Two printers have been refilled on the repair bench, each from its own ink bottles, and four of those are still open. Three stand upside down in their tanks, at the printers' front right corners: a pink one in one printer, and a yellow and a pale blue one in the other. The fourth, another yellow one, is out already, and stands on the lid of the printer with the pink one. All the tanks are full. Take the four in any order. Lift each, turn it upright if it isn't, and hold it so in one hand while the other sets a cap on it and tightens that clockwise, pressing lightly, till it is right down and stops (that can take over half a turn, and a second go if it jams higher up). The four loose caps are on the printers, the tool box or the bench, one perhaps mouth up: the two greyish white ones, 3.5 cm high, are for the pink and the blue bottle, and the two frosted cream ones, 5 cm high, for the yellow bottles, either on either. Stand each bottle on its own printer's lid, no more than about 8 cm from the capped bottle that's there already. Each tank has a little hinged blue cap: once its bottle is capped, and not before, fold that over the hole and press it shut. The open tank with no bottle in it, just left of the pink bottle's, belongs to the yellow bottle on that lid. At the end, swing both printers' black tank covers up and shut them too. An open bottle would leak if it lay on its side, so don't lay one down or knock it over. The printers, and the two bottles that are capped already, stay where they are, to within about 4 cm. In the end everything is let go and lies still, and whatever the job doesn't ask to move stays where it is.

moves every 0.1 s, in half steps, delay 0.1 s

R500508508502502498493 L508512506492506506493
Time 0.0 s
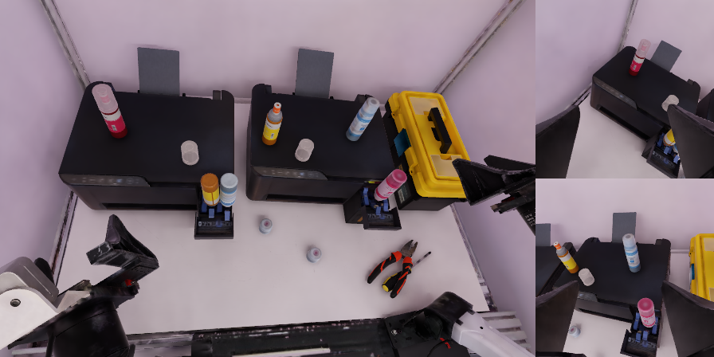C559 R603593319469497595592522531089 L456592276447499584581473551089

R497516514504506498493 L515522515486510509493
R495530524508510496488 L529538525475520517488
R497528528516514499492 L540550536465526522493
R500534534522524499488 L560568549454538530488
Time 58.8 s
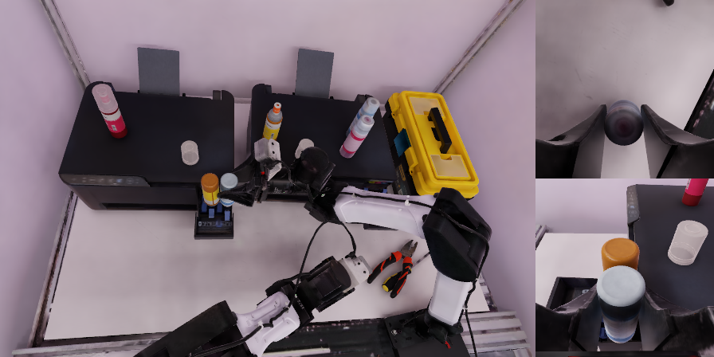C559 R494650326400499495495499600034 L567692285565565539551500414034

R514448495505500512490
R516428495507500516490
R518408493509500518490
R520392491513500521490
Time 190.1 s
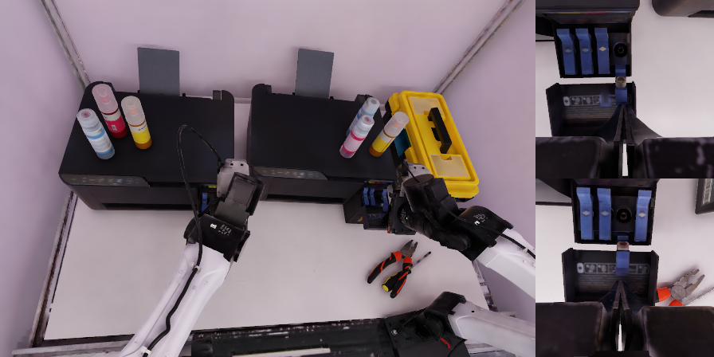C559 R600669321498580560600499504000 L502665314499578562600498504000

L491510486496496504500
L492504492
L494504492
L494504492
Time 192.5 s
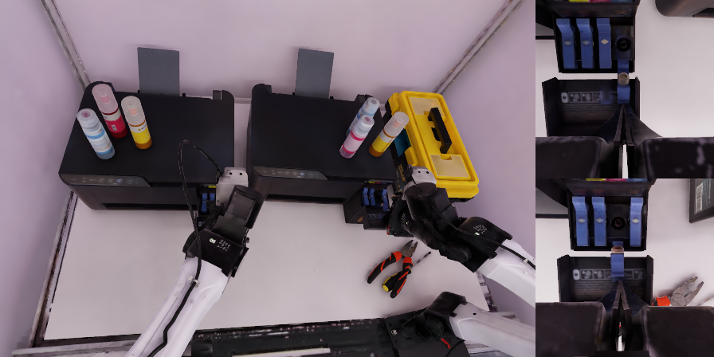C559 R601669323500572569600499501000 L501668312497574568600498506000

R493478524518496501500 L493476530526498505500
R489468525514494503500 L492468534522498505500
R489466529508494502500 L492464538516498505500
R486464533506494502500 L492462544512498505500
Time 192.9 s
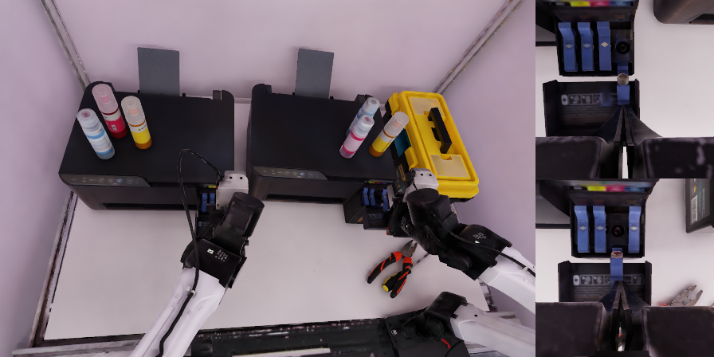C559 R601668324500567574600499502000 L501668313498570571600499505000

R486462543502494502500 L491458554510498504500
R482462549500492504500 L493458562506498502500
R481468553494492504500 L491472564498498502500
R481474553492492504500 L489488556492500502500
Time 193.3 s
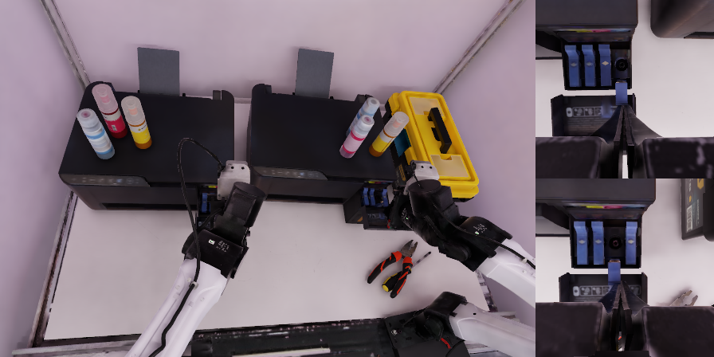C559 R601666327501568573600498501000 L502664317497568573600499505000

R479480553490490505500 L492500548484502503500
R480488549490490505500 L492508542482502503500
R480498543490490505500 L492514538480502503500
R480506539494492506500 L492520534482502501500
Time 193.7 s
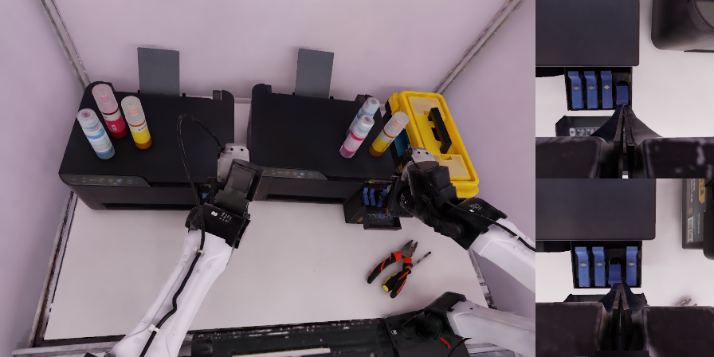C559 R601666334501573569600499500000 L501663325497573569600498506000

R480510533496492504500 L493526526486502501500
R483516529500494504500 L493530522488502501500
R483520521500492504500 L491534514490502503500
R483526515498492504500 L489534511492502504500
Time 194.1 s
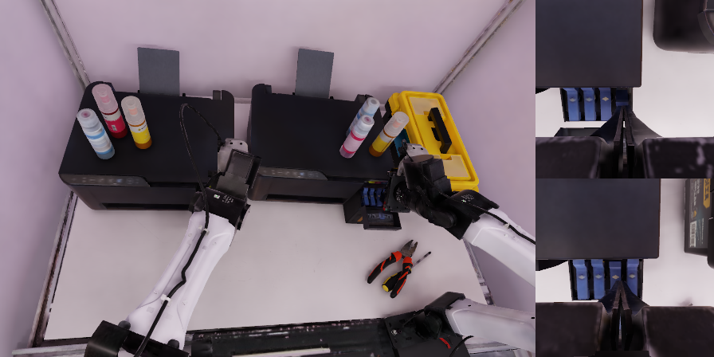C559 R601668337501575567600498500000 L501666327498578563600498506000

R488536497490492501500 L488538499488502505500
R493550480480492499500 L485546485484502507500
R500564460470492494500 L482558467474502509500
R507576444460490492500 L477568449465502510500
